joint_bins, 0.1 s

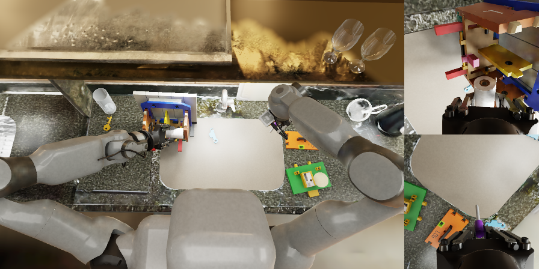R joints 93 62 -139 109 32 1 -54, 460 -313 210, 16 -21 -96, 79 61 0, 17. L joints 93 44 -46 -130 124 -7 -6, 414 92 195, 42 -51 -75, 86 -3 50, 39. Camera 50 -5 1217, 33 -1 -94, 1 -100 1

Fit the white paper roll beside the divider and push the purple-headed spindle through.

128 128 128 128 128 128 128 11 129 128 128 129 128 129 128 65
